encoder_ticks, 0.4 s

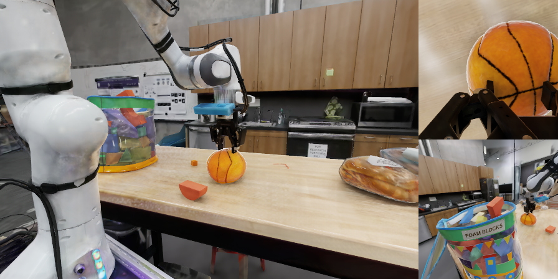R joints -5 -10 -12 -143 -2 134 -8, 434 -133 93, -1 0 -100, 13 99 0, 54. Camera -163 -464 283, 81 55 -20, 56 -83 -2
1988,1934,1915,426,2024,3568,1954,54

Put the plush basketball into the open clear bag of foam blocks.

1988,1927,1914,410,2025,3581,1944,0
